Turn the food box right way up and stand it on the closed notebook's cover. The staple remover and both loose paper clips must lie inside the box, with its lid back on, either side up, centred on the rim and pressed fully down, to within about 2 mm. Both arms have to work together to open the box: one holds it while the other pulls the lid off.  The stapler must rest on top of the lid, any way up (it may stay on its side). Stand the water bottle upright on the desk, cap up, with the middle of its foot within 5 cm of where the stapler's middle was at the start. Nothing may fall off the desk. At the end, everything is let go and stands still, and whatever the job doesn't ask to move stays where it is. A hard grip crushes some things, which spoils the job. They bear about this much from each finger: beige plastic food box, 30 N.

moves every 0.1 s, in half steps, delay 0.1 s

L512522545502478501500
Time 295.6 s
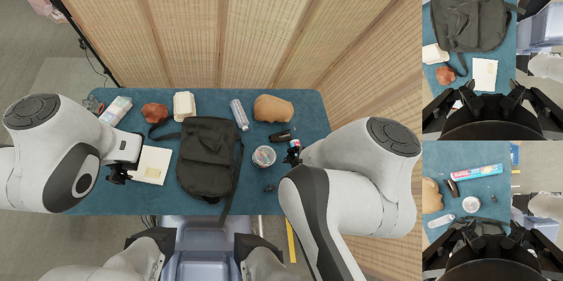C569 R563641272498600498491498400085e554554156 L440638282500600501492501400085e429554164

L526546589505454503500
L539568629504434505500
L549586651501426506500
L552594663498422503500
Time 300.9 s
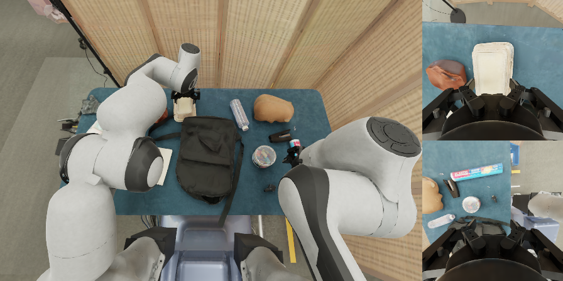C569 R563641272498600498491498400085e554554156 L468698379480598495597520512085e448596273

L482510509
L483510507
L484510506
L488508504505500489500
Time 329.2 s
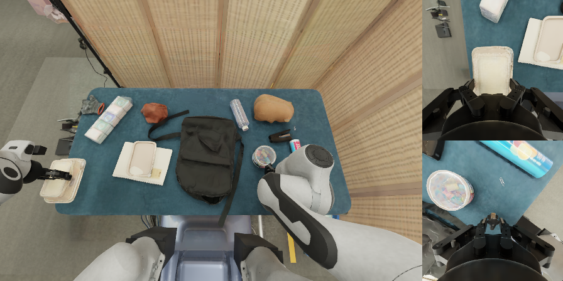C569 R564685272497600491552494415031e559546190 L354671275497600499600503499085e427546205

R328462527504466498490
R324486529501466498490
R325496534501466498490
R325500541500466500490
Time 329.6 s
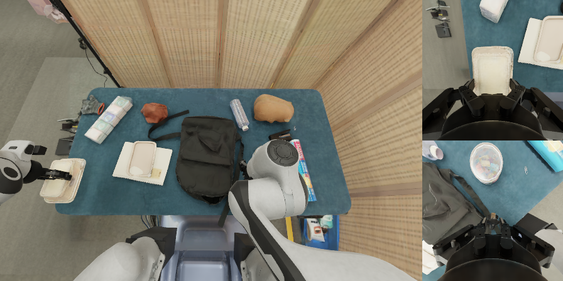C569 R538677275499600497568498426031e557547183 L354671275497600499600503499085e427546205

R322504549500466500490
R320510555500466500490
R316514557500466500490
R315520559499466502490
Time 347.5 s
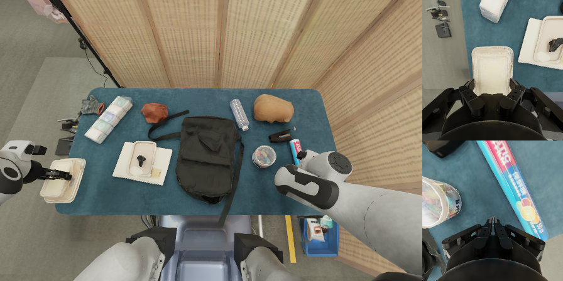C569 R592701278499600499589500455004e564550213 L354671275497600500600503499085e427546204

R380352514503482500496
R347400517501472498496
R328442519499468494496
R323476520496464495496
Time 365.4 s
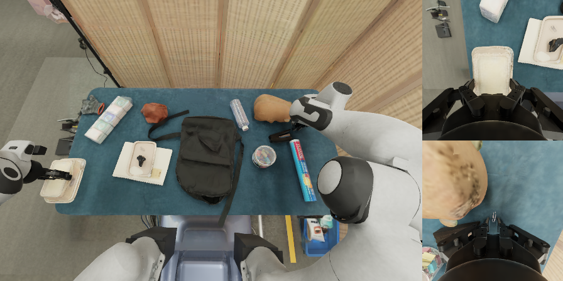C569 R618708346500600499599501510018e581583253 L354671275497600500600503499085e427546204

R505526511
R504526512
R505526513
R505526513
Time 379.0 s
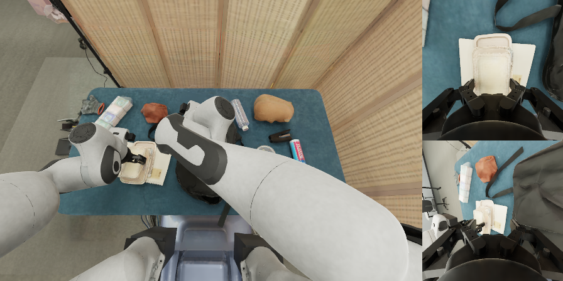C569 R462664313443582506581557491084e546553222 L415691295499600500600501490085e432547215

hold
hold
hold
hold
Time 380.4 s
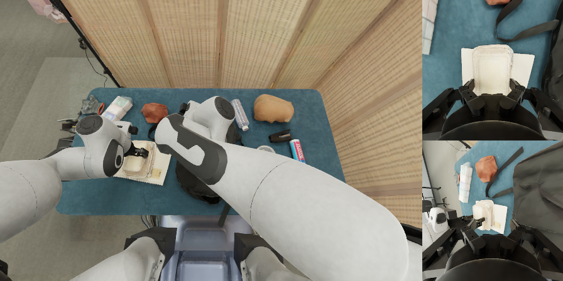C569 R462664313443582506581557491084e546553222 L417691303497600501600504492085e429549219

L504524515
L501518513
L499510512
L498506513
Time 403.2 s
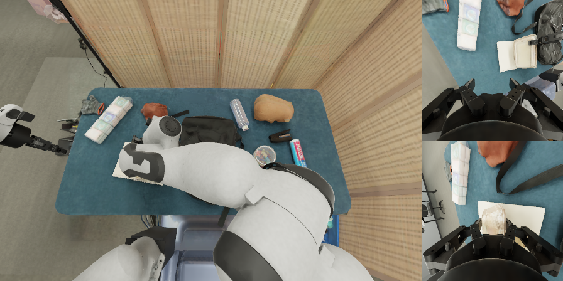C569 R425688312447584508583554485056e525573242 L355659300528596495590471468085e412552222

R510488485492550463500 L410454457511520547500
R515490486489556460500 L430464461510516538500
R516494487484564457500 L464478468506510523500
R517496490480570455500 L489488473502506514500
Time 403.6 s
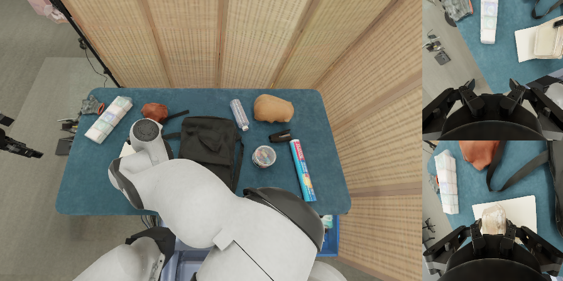C569 R425687309465593512585537462056e515570231 L338652296505600499591495459085e415550217

R516500494476576454500 L503494478501504508500
R513506499473580455500 L508498481
R505512506469582457500 L509496480
R501520513465584456500 L511496481
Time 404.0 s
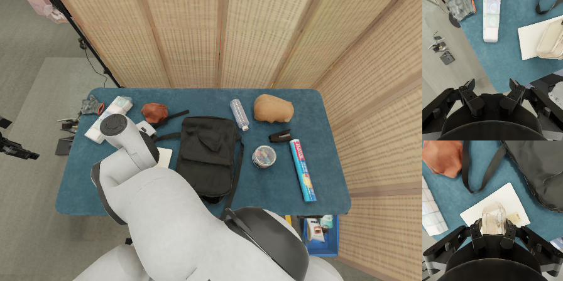C569 R427685303489599503570510430056e508572225 L336652296501600500590499457085e416549216

R499526516461584461500 L510494482
R493530517456586465500 L508494489
R490534515452588474500 L505496493
R490538515450588480500
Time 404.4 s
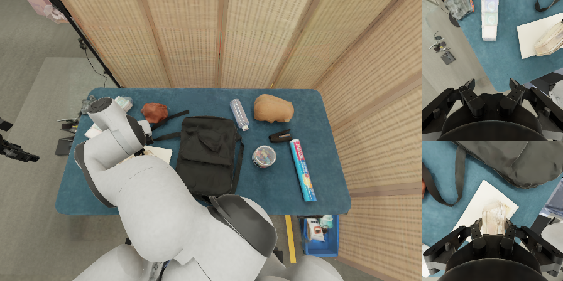C569 R428686300504598478536478409056e503582231 L338651293500600500590500456085e418548214

R488532514449586486500
R487526508448584491500 L496502502
R486520502449580496500 L497502505
R488522496451576500500 L497502505
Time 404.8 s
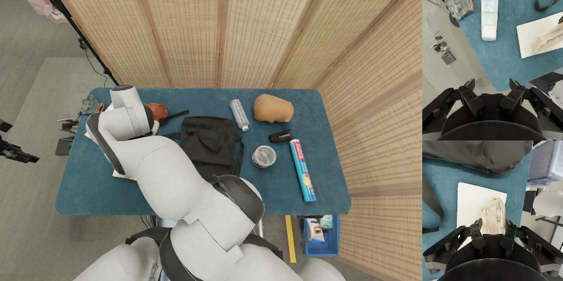C569 R428689299493587451496451413056e503593242 L338651293500600500590501457085e418548213

R490522493456572504500 L497502505
R491522489458568505500 L497502505
R496522485462562505500 L497502505
R496522485468560507500 L495502504
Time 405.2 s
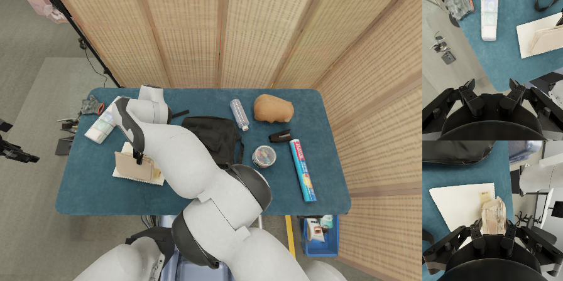C569 R425690298469571437474430434056e508596248 L338651293500600500590501456085e418548213

R500520486474552506500 L495502504
R504516483479546505500 L495502504
R507512486486536500500 L497502505
R509508487491528496500 L497500505
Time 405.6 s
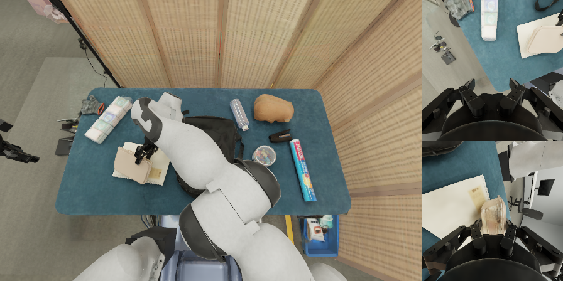C569 R424693297449558436467419452056e512595250 L338651293500600500590501456085e418548213

R510506490496518495500 L498500503
R510506492499512492500
R511506495501510491500
R511506498501508491500
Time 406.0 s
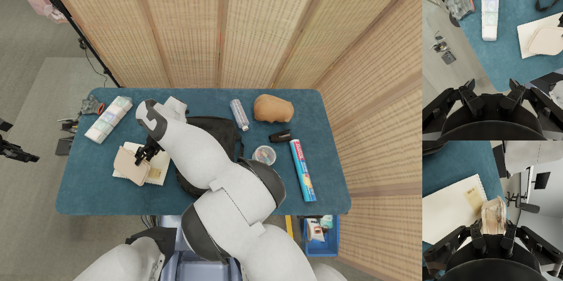C569 R423693295445555437466416457056e513593250 L337651293500600500590501456085e418548213

R512508501501508491500
R510506500500508493500
R510506500500506493500
R507506500
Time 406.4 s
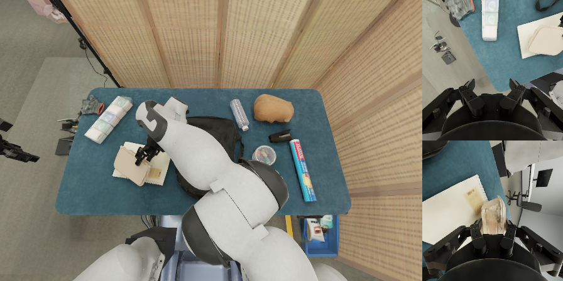C569 R424693295444556439463417458056e513591249 L337651293500600500590501456085e418548213

R504506501
R502506501
R502506501
R502506501
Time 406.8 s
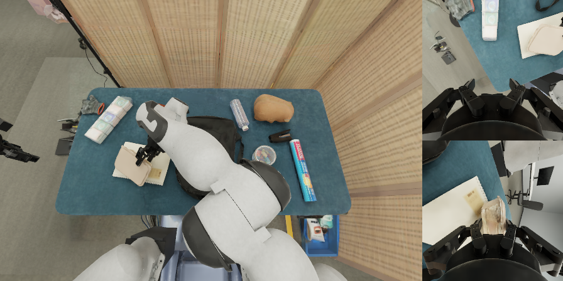C569 R425693295444557440461418459056e514590249 L337651293500600500590501456085e418548213

R502508504501498498529
R505508506501498498529
R509510508500498500527
R509508511500496500518
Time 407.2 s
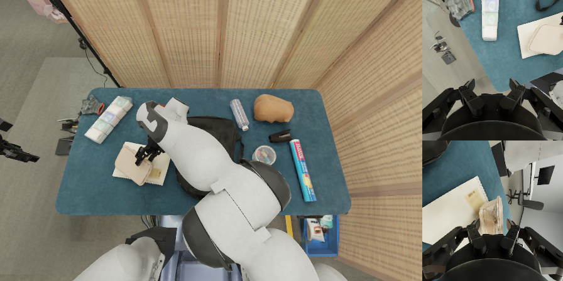C569 R425693295444557440460418459071e514590249 L337651293500600500590501456085e418548213

R513508516500496500510
R515510520
R516512523
R517512524
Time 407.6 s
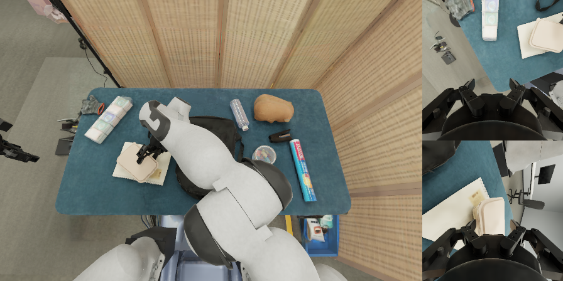C569 R427694297443558441459418459085e515590250 L337651293500600500590501456085e418548213

R520510531500494503500
R524508536500492503500
R530500545500492503500
R535492548499490504500
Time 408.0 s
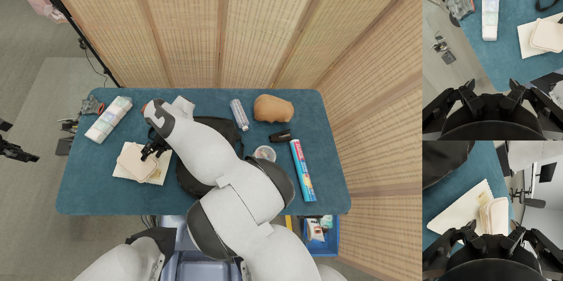C569 R431696301443558442458419460085e516591251 L337651293500600500590501457085e418548213

R541452553499490504500
R546418556499490504500
R546390556500490503500
R545372551499490502500
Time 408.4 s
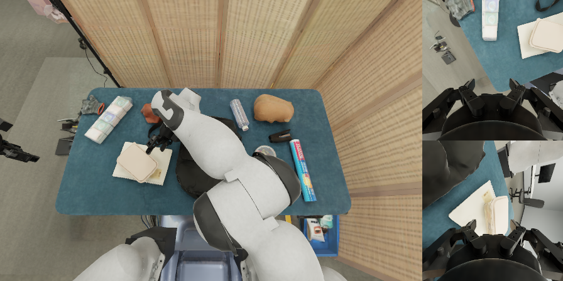C569 R437690308442558442459418459085e520591253 L337651293500600500590501457085e418548213

R539382539498492499500
R531400529498492499500
R521438512498492499500
R512470501498492499500
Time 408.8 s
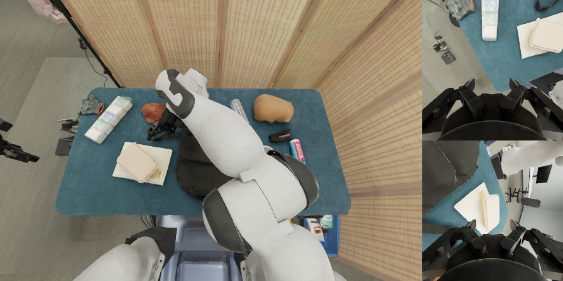C569 R442674316442557443460418459085e524587253 L337651293500600500590500457085e418548213

R506490495497492498500
R505498493497490498500
R505498493497490498500
R505498493497492498500
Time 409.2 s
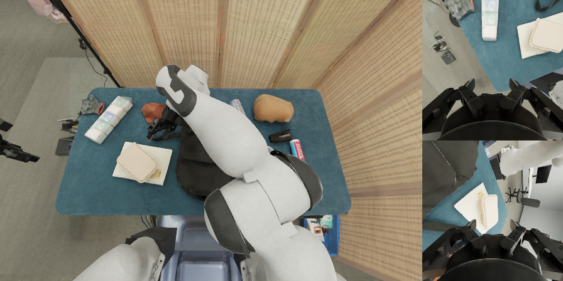C569 R443671316442557442460418459085e525586253 L337651293500600500590500457085e418548213

R501498498498494499500
hold
R499502504
R498504503
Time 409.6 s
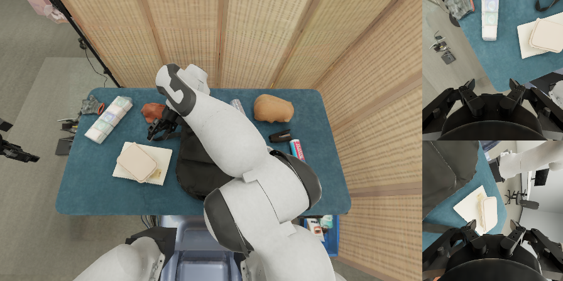C569 R444671315444557440461418459085e525587253 L337651293500600500590500457085e418548213

R498502503
hold
hold
hold
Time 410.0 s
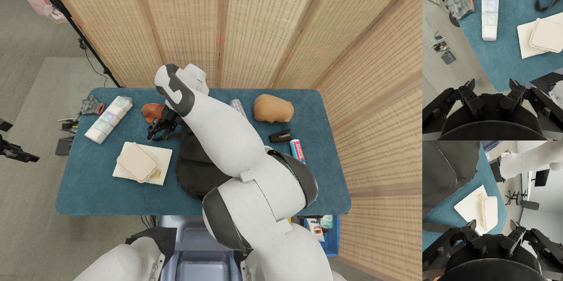C569 R443671315444557440461418458085e524588254 L337651293500600500590500457085e418548213

hold
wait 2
R547502503515492493481
R594506509530484485481
R643506515546476476484
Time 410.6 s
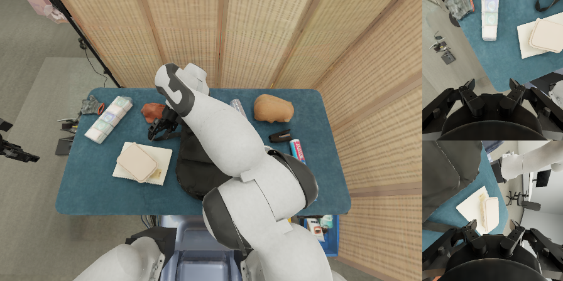C569 R446673316447560440459420455078e525587253 L338651293500600500590500457085e418548213

R675500515558472472493
R690498510564470471500
R695496499565468472500
R695500489563466473500
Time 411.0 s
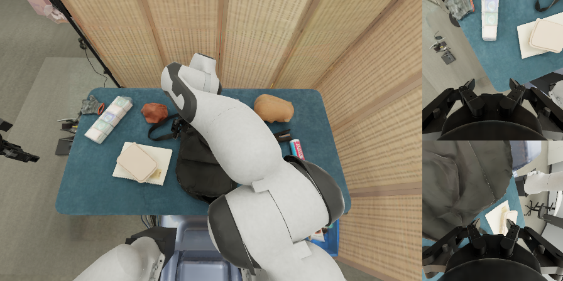C569 R472674323468582454456443431066e528577247 L338651293500600500590500457085e418548213

R694504484560464476500
R695508479554462479500
R693510478549460483500
R693510478544460486500
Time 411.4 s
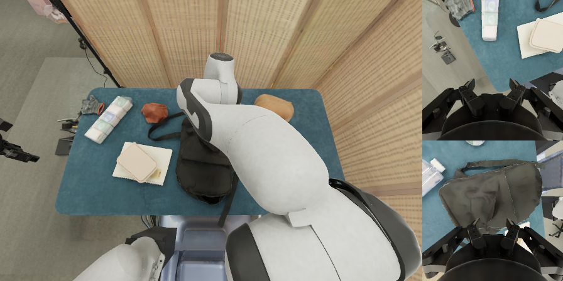C569 R502675328488597477462474411066e534564236 L338651293500600500590500457085e418548213

R689508480538460490500
R686508481531458495500
R686506485524458497500
R683506489517456500500
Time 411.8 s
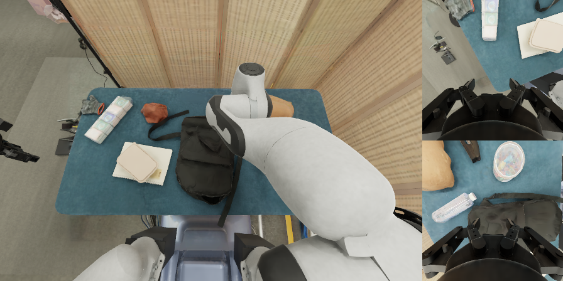C569 R532676330499600493478493403066e542558229 L338651293500600500590500457085e418548213

R683506493513456502500
R680506496510456502500
R678508500508456503500
R664514502505458503500
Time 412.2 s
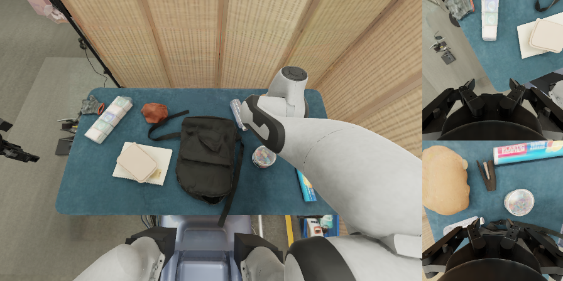C569 R562676331501600498497498400066e550556229 L338651293500600500590500457085e418548213

R651524507505462503500
R616548515505470503500
R588570520505476503500
R552580519503484502500
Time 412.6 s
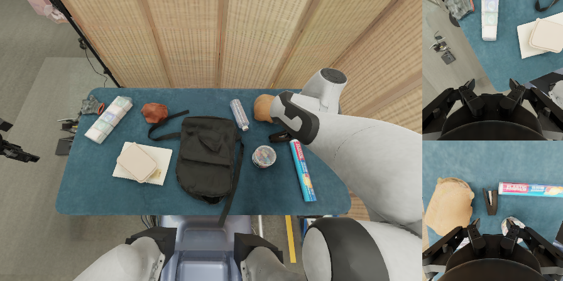C569 R588677331501600498513498401066e556558232 L338651293500600500590500457085e418548213

R526580518502490504500
R503558517504492505500
R493536514505494506500
R489518512507496505500
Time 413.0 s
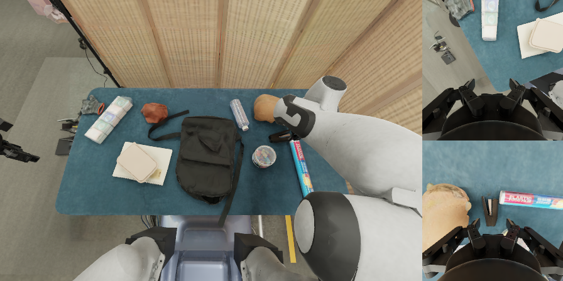C569 R594687332502600497517497402066e557562239 L338651293500600500590500457085e418548213

R490508510507496505500
R490506508507496505500
R491508506507496505500
R492508501504498505500
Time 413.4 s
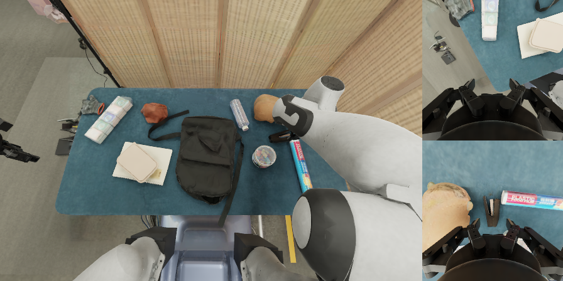C569 R594687333502600498518498402066e557563240 L338651293500600500590500457085e418548213

R495508497
R498508496
R499506494
R498502496
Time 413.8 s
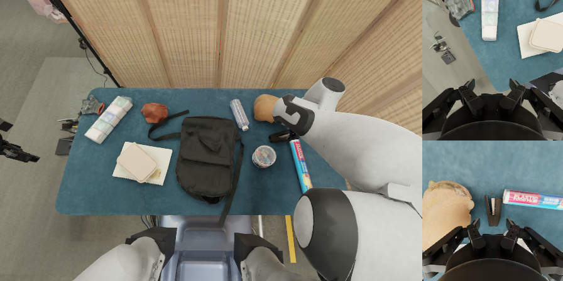C569 R593688333500600499519499402066e558563240 L338651293500600500590500457085e418548213

hold
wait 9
R501522498
R504546498
R507570497
